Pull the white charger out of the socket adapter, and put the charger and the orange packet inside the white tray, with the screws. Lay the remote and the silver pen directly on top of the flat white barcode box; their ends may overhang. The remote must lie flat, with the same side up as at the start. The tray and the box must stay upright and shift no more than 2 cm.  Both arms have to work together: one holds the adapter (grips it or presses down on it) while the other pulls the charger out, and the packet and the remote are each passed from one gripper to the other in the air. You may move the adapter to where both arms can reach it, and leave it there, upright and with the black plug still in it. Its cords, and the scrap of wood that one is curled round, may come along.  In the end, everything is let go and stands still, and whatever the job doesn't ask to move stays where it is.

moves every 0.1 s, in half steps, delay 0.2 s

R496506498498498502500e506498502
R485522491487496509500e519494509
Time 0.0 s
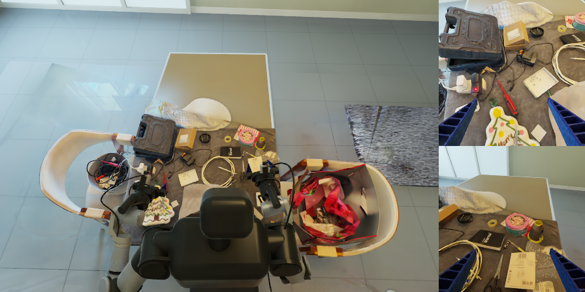C562 R547796383483529594598499518104e573785254 L413796358519559578597502475103e396769241

R471546480475492518500e539490519
R462564467462490521500e554482528
R463582449448490522500e566474537
R471590428438492520500e575464543
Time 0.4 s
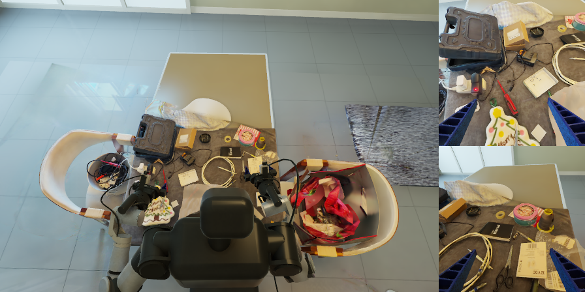C562 R543803379476539589597511521104e578783256 L413796358519559578597502475103e396769241

R491594405431498515500e579452548
R514590385425502507500e579442550
R543576371422508498500e575434551
R568554366423516489500e569428551
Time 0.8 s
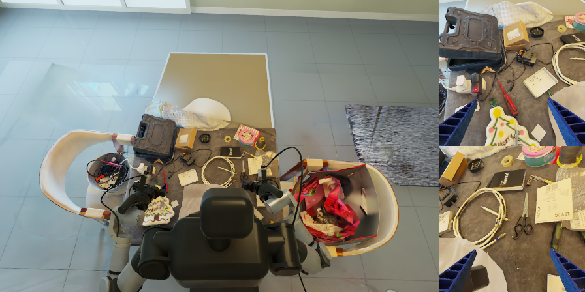C562 R539822362466571561593534512104e593775265 L413796358519559578597502475103e396769241

R588530368427520481500e559426548
R595506376436520475500e549426540
R596490390444522472500e540430533
R582478412456520475500e528440526
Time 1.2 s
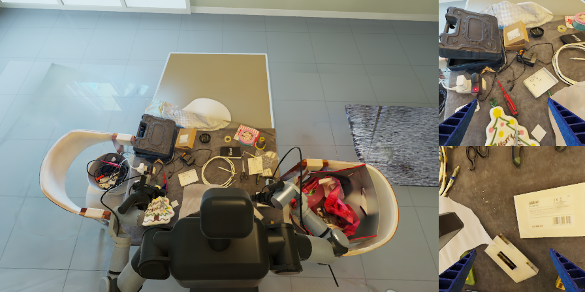C562 R553832333478596516595525482104e607761274 L413796358519559578597502475103e396769241

R565476434467514480500e521454518
R541484463481508487500e511472511
R515494487492504495500e504488504
R504498496
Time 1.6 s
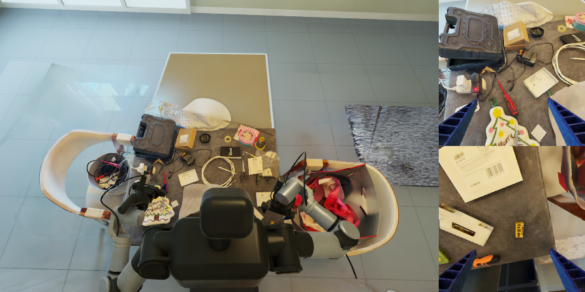C562 R568829316493599489594502466104e613750279 L413796358519559578597502475103e396769241

hold
hold
hold
hold
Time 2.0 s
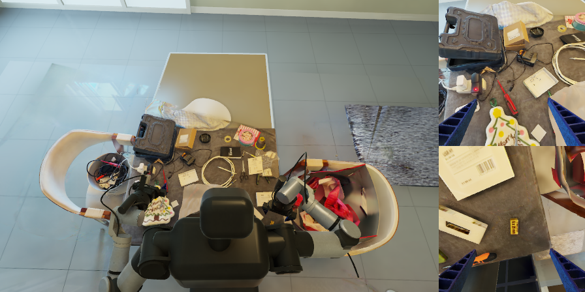C562 R569828315494599487594501465104e613749279 L413796358519559578597502475103e396769241

R500518498500500500479
R498538494500500500479
R497556486500500500460
R497562484500498500468
R495564482498498500463
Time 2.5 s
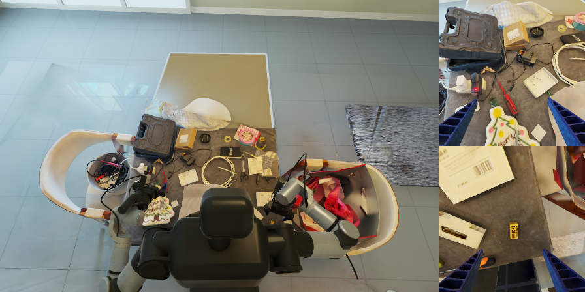C562 R569833315495599488594501465079e612751278 L413796358519559578597502475103e396769241

R495566484498500500478
R495554486498500500489
R497542488
R496524494
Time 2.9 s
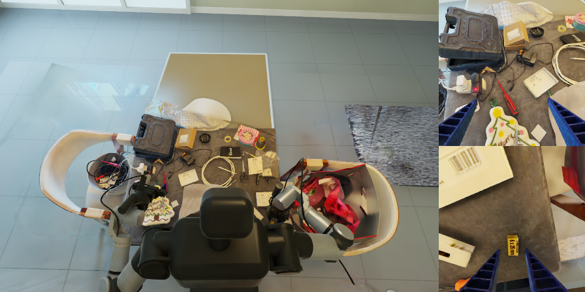C562 R569846312495599488594500465036e610757276 L413796358519559578597502475103e396769241

R498514496
R498506498500500502465
R498504498500500502465
R498502498500500500480
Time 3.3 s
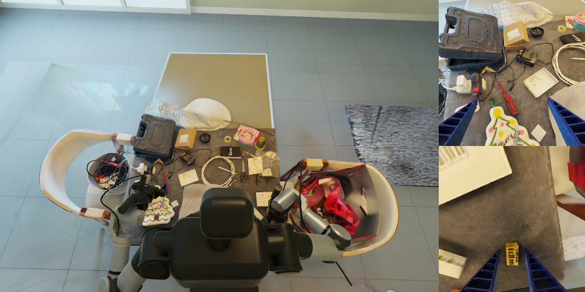C562 R569850311495599487594500465028e608759276 L413796358519559578597502475103e396769241

R500500500500500500486
R500500500500500500486
R500500500500500500486
R498482502
R498462504
R480444529504504500490
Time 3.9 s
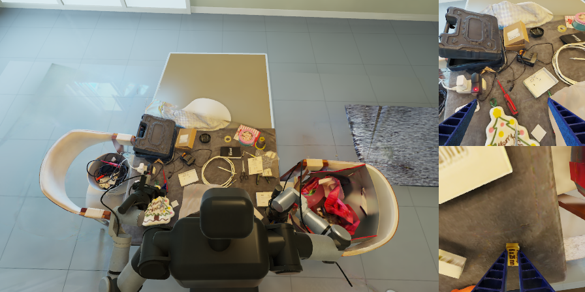C562 R568850311495599487594501465016e608759276 L413796358519559578597502475103e396769241

R464434556506510502490
R451428575508512505490
R448428577508512503490
R444426578510512503490e489484575
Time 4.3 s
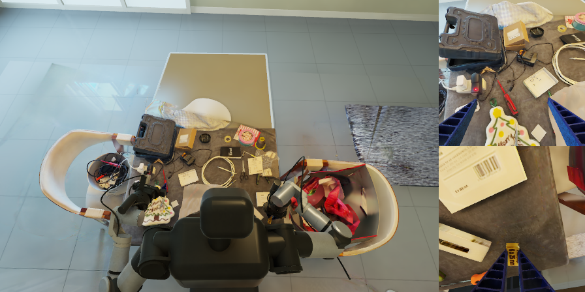C562 R564839318493599489592502460016e608757281 L413796358519559578597502475103e396769241

R444426578510512505490e490472580
R450428577508512503490
R451430573508514501490
R449442563508510503490e479472567
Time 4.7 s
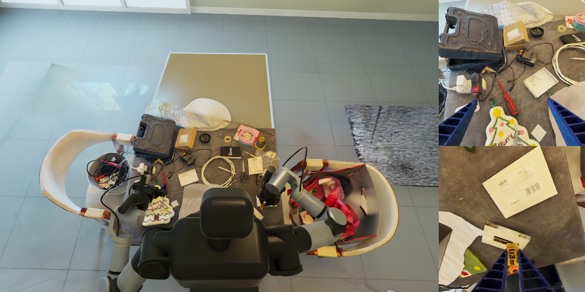C562 R553824333490599495587506451016e606755295 L413796358519559578597502475103e396769241

R452452553506508502490e484462559
R459464545504510500490
R455468543506508502490
R451472539504508502490e475476544
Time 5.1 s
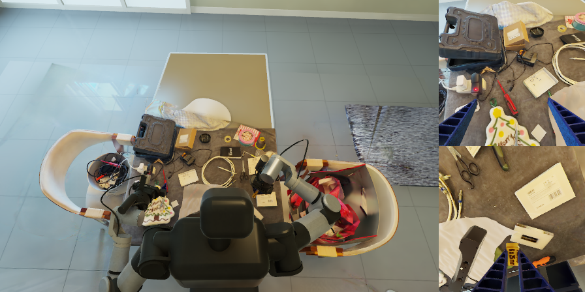C562 R543813345489599500582510444016e601750308 L413796358519559578597502475103e396769241

R451476539504508502490e475468546
R449480537506508500490
R443482534504508500490
R442486532504508502490
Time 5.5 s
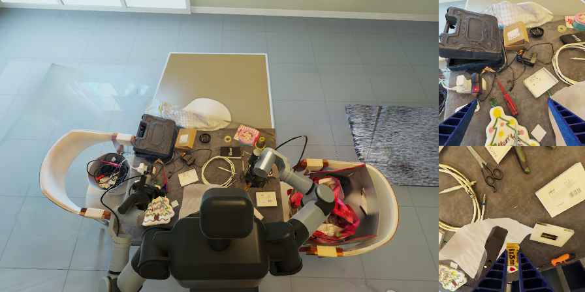C562 R533807353487599505578513439016e595747317 L413796358519559578597502475103e396769241

R443490534506508502490e463480538
R440496530504508502490e463476538
R440496528504508500490
R438498526504508500490
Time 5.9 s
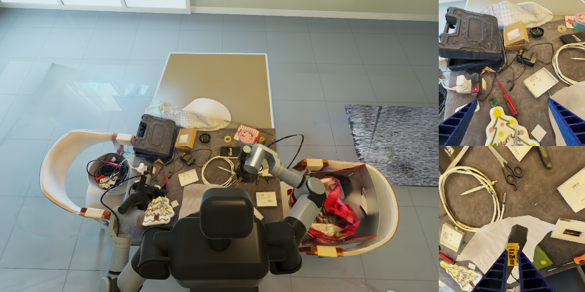C562 R521805360486599508574516434016e587746324 L413796358519559578597502475103e396769241

R438500526504508502490
R438500526504508502490
R438500526504508500490e450486527
R436500526504506500490e448484524
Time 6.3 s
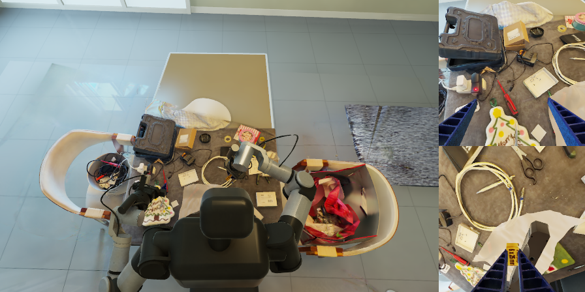C562 R508805365486598512569519430016e577745330 L413796358519559578597502475103e396769241

R438500526504506500490
R444500524504508502490
R452500521504506502490
R463500515504506500490
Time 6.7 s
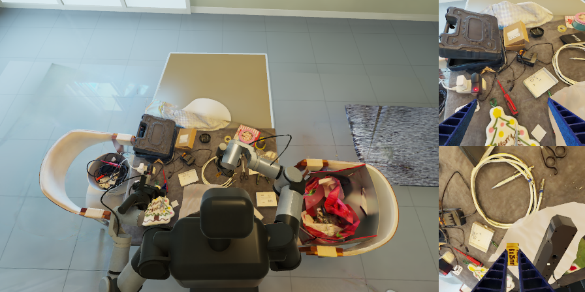C562 R496805370485598515565521427016e566744335 L413796358519559578597502475103e396769241

R477498508
R481498509
R481500509500502500490
R479500509
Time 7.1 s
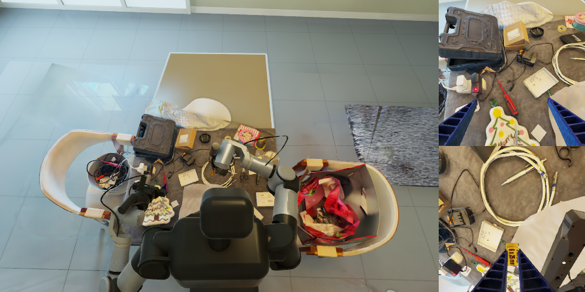C562 R489806373485597518563523425016e560743336 L413796358519559578597502475103e396769241

R483498507502502500490
R485498507
R484500505502502500490
R483500507
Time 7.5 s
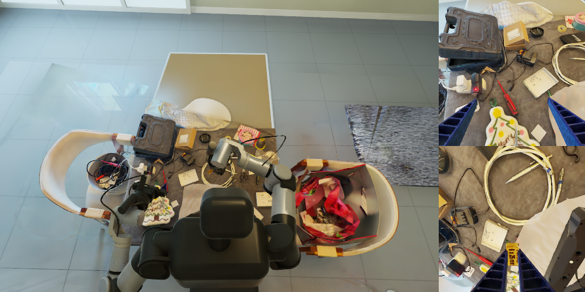C562 R486806375485597518561523425016e556743337 L413796358519559578597502475103e396769241

R486498505
R494498504
hold
hold
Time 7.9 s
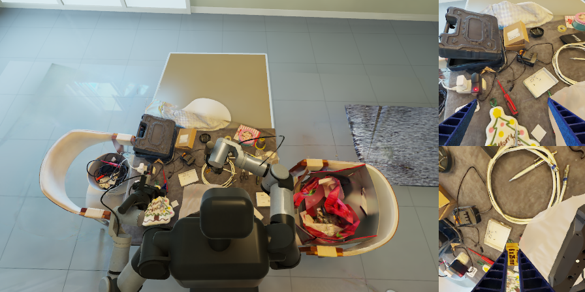C562 R483806376486597519561524424016e554743337 L413796358519559578597502475103e396770241

hold
L512504505500504500500e502504506
L543512517502514502500e506518523
L588522530504526502500e513534543
L630526539508538505500e518544561
L660522539512548507500e523546576
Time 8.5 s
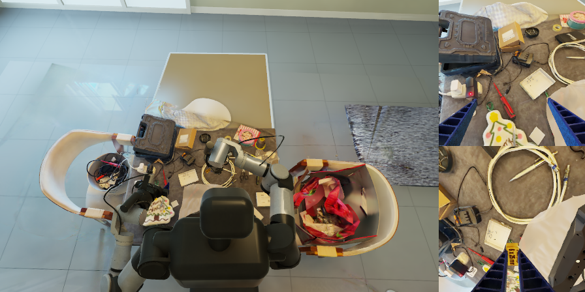C562 R483806376486597519561524424016e553743337 L419797360524558578595503468103e397772245

L676516534513552509500e526544584
L677508525515552513500e528538584
L664502510515548513500e529528578
L628498501513540511500e524518560
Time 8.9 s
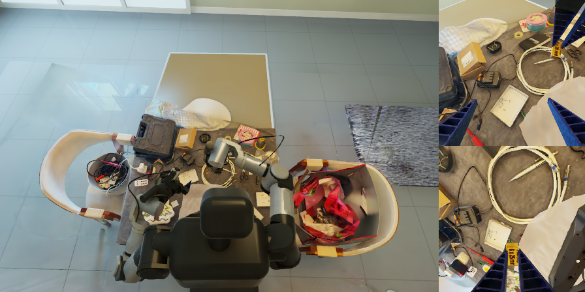C562 R483806376486597519561524424016e553743337 L451801367545555571578514439103e402780259

L578500498508524507500e515510537
L532500498504508502500e507504515
L506502498
hold
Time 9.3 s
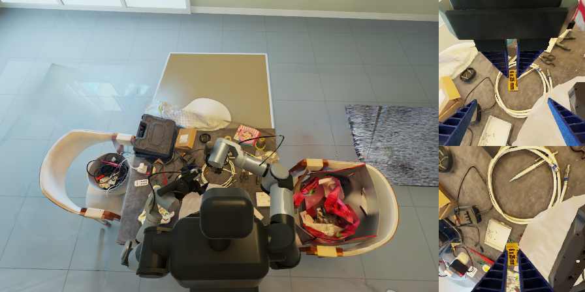C562 R483806376486597519561524424016e553743337 L474801368557553563561524424103e406784270

hold
hold
L513512515498504502460
L524522528498508504460
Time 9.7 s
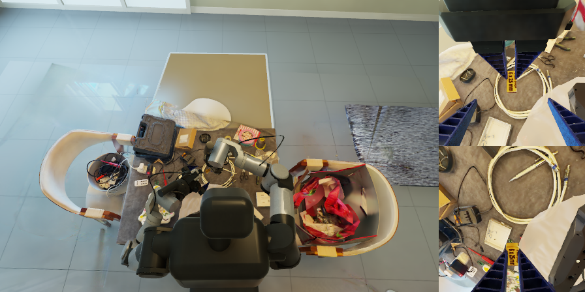C562 R483806376486597519561524424016e553743337 L474801368557552563561524425103e406784270

L526522530498508502460
L517516519498504502466
L511510511500502500479
L509508509500500500492
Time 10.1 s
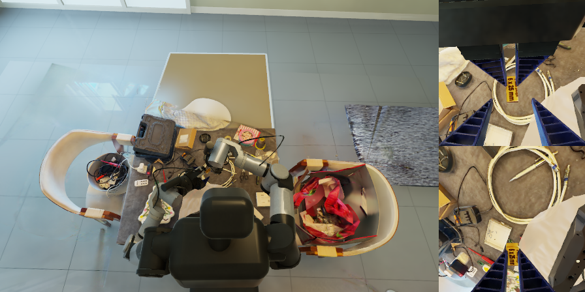C562 R483806376486597519561524424016e553743337 L478805373559554560557524422051e407785276

L506504504500500500463
L502500502500500500463
L500500500500500500478
L500500500500500500485
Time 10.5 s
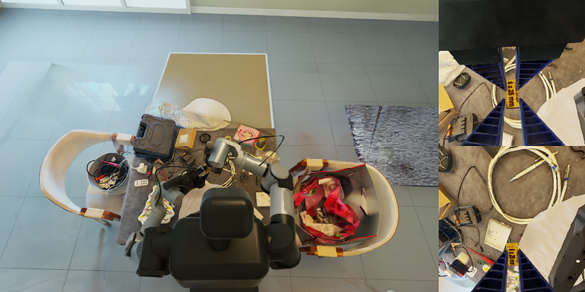C562 R483806376486597519561524424016e553743337 L479806374559554560557525422019e408785277

L500500500500500500485
L500500500500500500485
R500500500500502502514
R500500500500502502511
R500500500500500500508
hold
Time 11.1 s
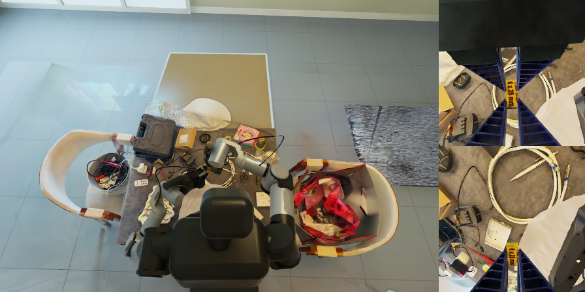C562 R483806376485597519561524424022e553743337 L479806374559554560557525422016e408785277

hold
hold
R504494500 L496500498
R510488503 L490502493
R506490502 L492500495
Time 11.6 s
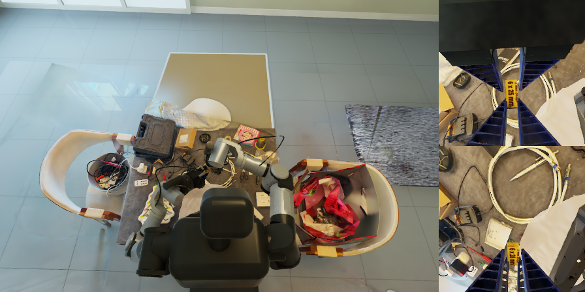C562 R483806376485597519561524424026e554743337 L479806374559554560557525421016e408785277

R504490502 L492500495
R504490500 L492500495
R506488502 L490500495
R506490502 L494498498
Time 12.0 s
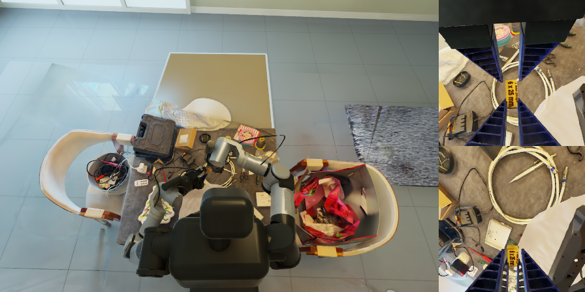C562 R484804376486597519561524424026e555742337 L478806373559554560557524421016e407785276

R506490502
R506490502
R504492502
R502496500
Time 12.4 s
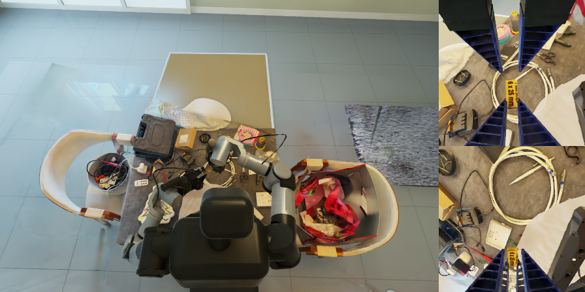C562 R486802376486597519561524424026e555741337 L477806372559554560557524421016e407784275

hold
hold
hold
hold
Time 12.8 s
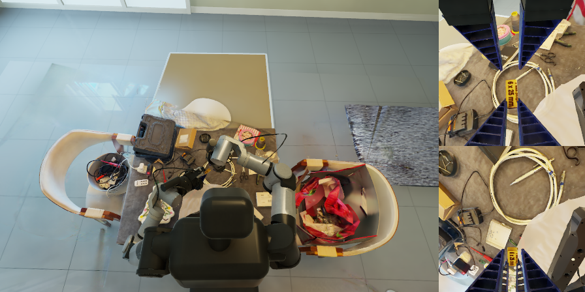C562 R486801377485597519561524424026e556741337 L477806372559554560557525421016e407784275

L500504502498498500490e502500504
L496514506492494499490e505502508
L491530509484488499490e509504517
L487542513478482500490e512504523
L485552515472476500490e516504529
L481558517468470500490e520504533
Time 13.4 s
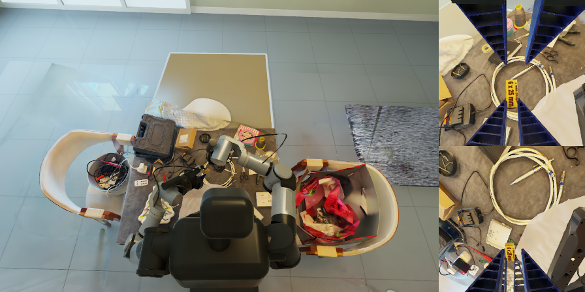C562 R486801377485597519561524424026e556741337 L475810374555559559562518424016e408785277

L477562516466464502490e521504538
L473562516466460502490e523502540
L471558514468458504490e525500540
L467556514470456506490e527500542
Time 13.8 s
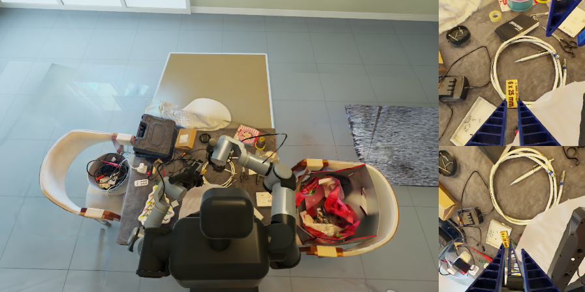C562 R486801377485597519561524424026e556741337 L470822377541572556580501439016e411785284

L467548512474454506490e527498542
L465542510475452508490e525496540
L468534506479454509490e525494538
L470524506485458509490e524494532
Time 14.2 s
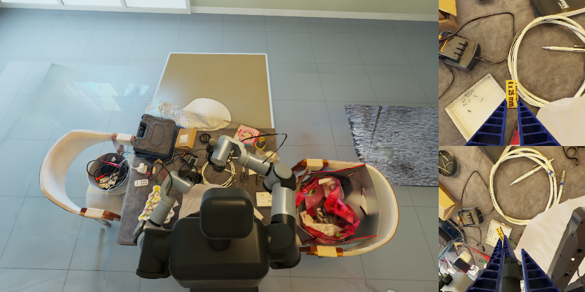C562 R486801377485597519561524424026e556741337 L462833380520585549596494471016e416785292

L472518504489464509490e520494527
L478512504491470507490e518494523
L482508503494478506490e515496517
L490506501498488504490e507498509
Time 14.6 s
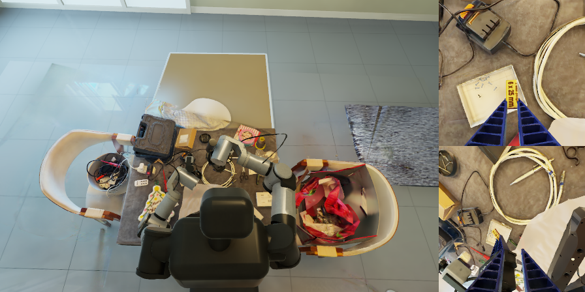C562 R486801377485597519561524424026e556741337 L455837381501590544600498501016e421784298

L498504500e504500504
hold
hold
hold
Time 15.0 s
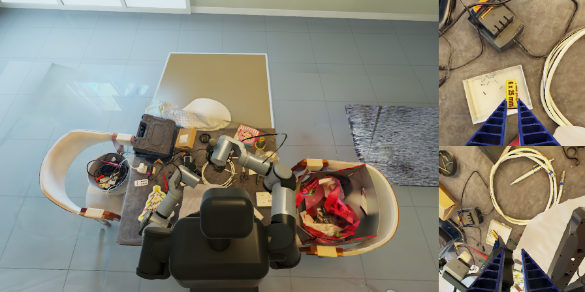C562 R486801377485597519561524424026e556741337 L453838381496591542600500509016e422784300

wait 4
R500508506500508504500e502506498
R503528518495526512500e511522493
R510556535491548519500e517540485
R523582546486566525500e526556476
R539602551482578529500e530566468
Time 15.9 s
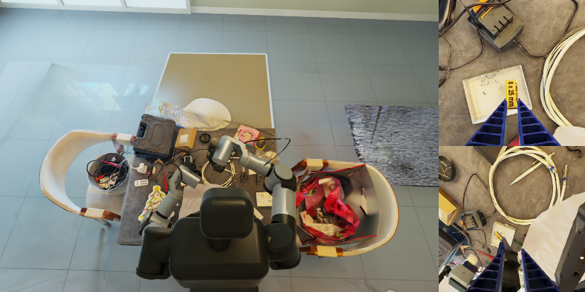C562 R486805379482596519549526417026e558744336 L454838381496591542600500509016e422784300

R557614548482582527500e533568460
R569616541482580523500e531564458
R570608527485570519500e527554460
R563590516489556515500e522542465
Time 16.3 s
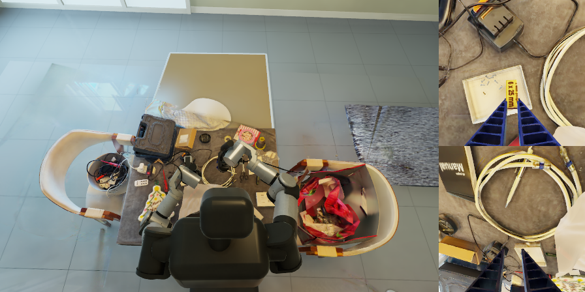C562 R494825389474594521491519402026e563756330 L454838381496591542600500509016e422784300

R542556507493534508500e514526477
R520524501496514502500e505510490
R502504502
hold
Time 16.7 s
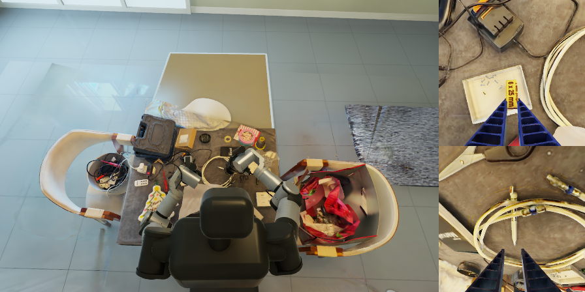C562 R505840392474594523458510410026e567763324 L454838381496591542600500509016e422784300

R496500500
R496498500
R496498500
R496500500
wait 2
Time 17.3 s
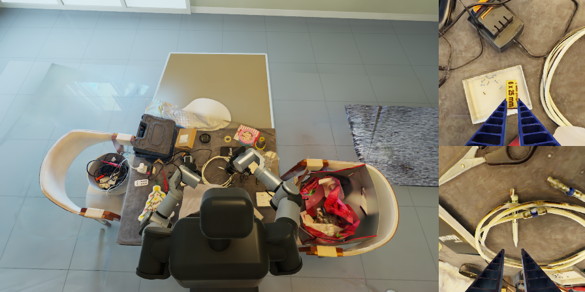C562 R505840393474594523457510410026e567764324 L454838381496591542600500509016e422784300

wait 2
R498508502 L500508500
R494518504 L500518500
R494522504 L500524498
R496524504 L500524498
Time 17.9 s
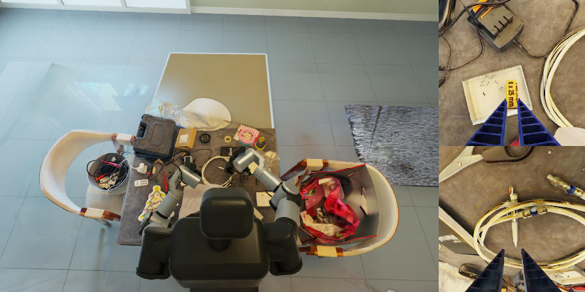C562 R504841393473594523457510410026e566764324 L454839381496591542600500509016e423784300

R496524506 L500524500
R496524504 L500524500e492496503
R498522502 L498524498e490496503
R500522500 L498522500
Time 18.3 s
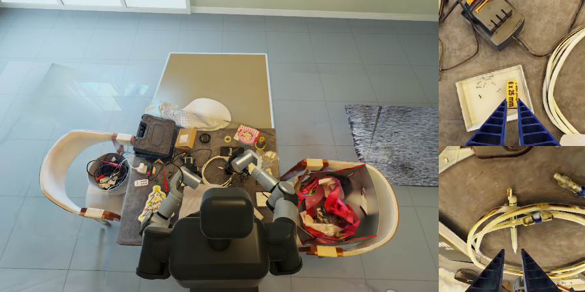C562 R503846394473594523457510410026e563765324 L454844381496591542600500509016e423784299

R500516500 L500512500500500500514
R502510498 L500504500498500500510
R502508498 L500502500500500500507
R500510498
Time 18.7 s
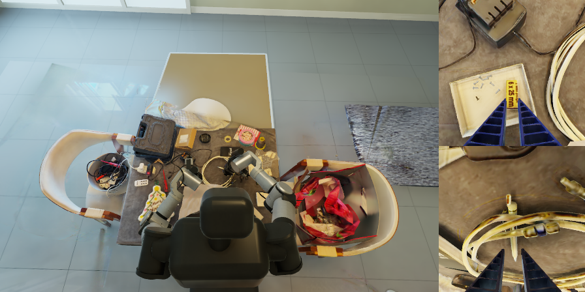C562 R502849394473594523456510410026e560766324 L454847381496591542600501509021e422784299

R500508498500500500475 L500494498
R500504498500500500475 L502486498e489494507
R500504496500500500488 L500484498e487492507
R502504496500500500494 L500482500
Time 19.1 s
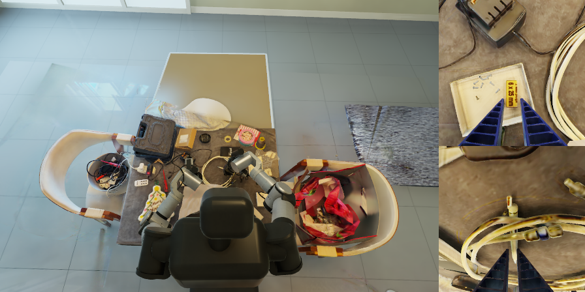C562 R502850394473593524456510411010e560766324 L454847381496591542600501509025e422784300

R502504498500500500494 L502484498
R504502498500500498494 L500482500
R498498500 L500482500
R490494503 L500482502
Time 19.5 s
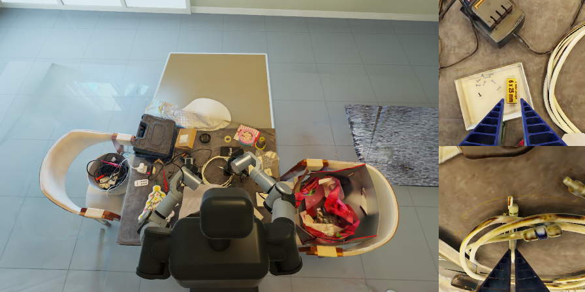C562 R502850394473593524456510411008e560766324 L454844380495591542600501509025e420783300

R481494507 L500482502500500498509
R475494510 L498482502500498498509
R475494512 L498482502500498500505
R475494514 L500482502
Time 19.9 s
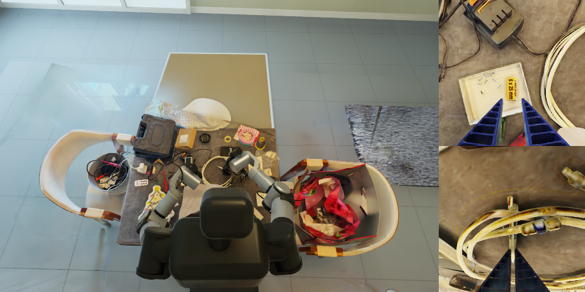C562 R500850395474594523456510411008e558765325 L454840380496591542600500509031e420782301

R475494514 L500482502500500500512
R475494514 L500482502500500498512
R479486511 L500482502502500498506
R485476507 L498480502
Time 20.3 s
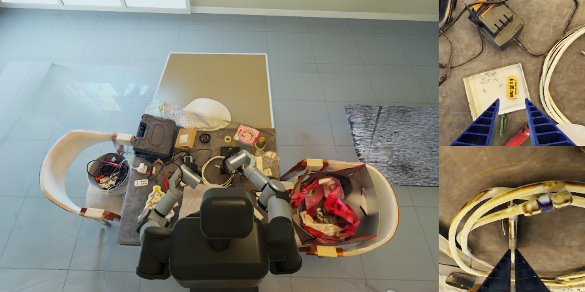C562 R496850397474594523457510411008e553764326 L454837380495591541600501510042e420782302

R492472505 L498482502500500500511
R497470508 L498482502500500500511
R498470506 L500482502500500500506e487488511
R498468506 L500482502e485488513
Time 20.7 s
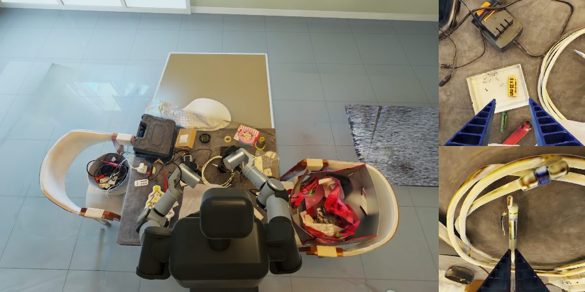C562 R494847397474594523457510410008e551763327 L454834380496591541600500510052e419781303

R498468506e517482511 L500482502502502500512
R498470506e517482511 L502482500502500500512
R498470506 L500484500500500500506
R498470502 L500482502
